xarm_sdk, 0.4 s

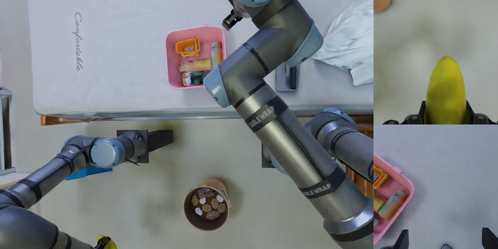R 449 -196 842, 27 7 -96, 63 -76 12, 88. L -497 497 528, -1 0 -100, -87 49 1, 47. Camera 151 -197 1535, -4 25 -97, -2 -97 -25
right.set_servo_cartesian([449.0, -195.6, 842.3, 172.7, -14.7, 41.6])
right.set_gripper_position(850)
left.set_servo_cartesian([-496.6, 497.0, 527.8, 179.6, 0.0, -119.4])
left.set_gripper_position(454)

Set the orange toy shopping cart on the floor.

right.set_servo_cartesian([431.4, -25.8, 747.7, 172.9, -4.3, 72.6])
left.set_servo_cartesian([-496.4, 497.0, 527.5, 179.7, 0.0, -119.5])
left.set_gripper_position(61)
